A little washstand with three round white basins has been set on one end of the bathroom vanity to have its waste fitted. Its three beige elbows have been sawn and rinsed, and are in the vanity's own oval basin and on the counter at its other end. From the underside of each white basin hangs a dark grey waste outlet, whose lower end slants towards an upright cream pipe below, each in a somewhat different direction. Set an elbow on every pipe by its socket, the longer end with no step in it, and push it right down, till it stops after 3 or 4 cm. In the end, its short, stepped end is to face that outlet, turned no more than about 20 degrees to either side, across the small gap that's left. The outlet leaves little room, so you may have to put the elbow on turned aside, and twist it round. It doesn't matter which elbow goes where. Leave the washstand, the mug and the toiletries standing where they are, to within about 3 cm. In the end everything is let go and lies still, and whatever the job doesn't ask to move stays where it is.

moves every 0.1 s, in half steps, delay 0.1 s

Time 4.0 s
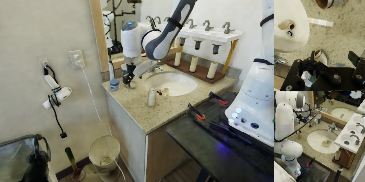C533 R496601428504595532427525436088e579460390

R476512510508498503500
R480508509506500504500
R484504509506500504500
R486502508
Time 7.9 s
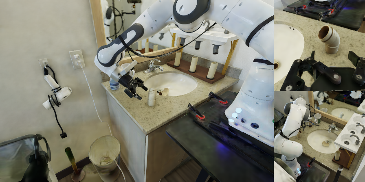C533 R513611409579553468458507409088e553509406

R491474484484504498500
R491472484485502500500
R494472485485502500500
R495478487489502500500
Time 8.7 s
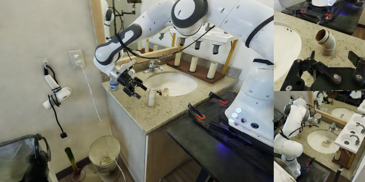C533 R511607407579550463457500410088e552512405

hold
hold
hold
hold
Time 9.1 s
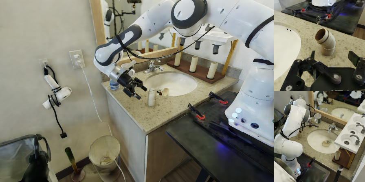C533 R511608407579549463457500410088e552512405

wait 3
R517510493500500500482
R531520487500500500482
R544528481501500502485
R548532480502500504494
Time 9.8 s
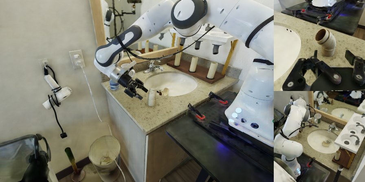C533 R514610406580548463458500409070e552512406

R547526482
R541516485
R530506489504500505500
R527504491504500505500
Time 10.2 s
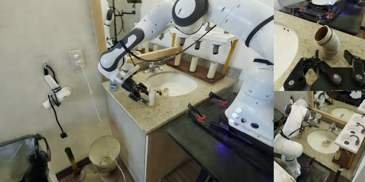C533 R519614404580547463458499409070e554510407

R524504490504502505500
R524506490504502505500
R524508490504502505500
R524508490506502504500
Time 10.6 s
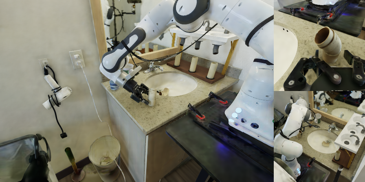C533 R521615403580547463458499409070e554508408

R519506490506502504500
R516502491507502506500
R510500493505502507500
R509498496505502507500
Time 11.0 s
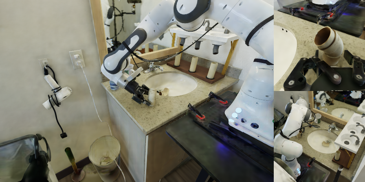C533 R523616402580547463458499409070e555507408

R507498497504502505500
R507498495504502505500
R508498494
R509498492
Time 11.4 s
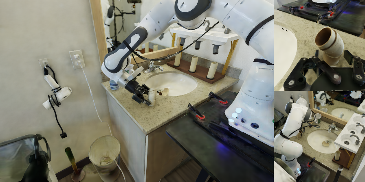C533 R522616403579549463458500409070e556505408

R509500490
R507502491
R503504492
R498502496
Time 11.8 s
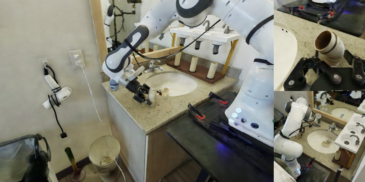C533 R524616402579550464458501409070e556503408

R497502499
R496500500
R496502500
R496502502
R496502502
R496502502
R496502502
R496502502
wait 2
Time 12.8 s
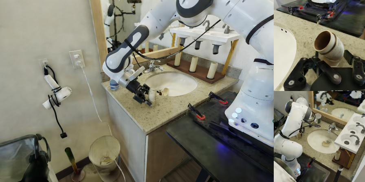C533 R524615402578550463457500410070e557503409

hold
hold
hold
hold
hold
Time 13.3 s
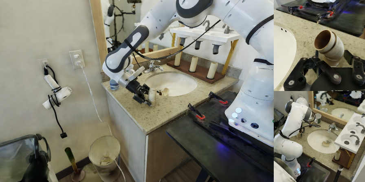C533 R524616402578550463457500410070e556503409

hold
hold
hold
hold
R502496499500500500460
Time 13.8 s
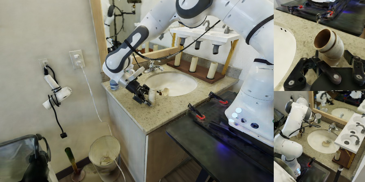C533 R523616402578550463457500410070e556504409

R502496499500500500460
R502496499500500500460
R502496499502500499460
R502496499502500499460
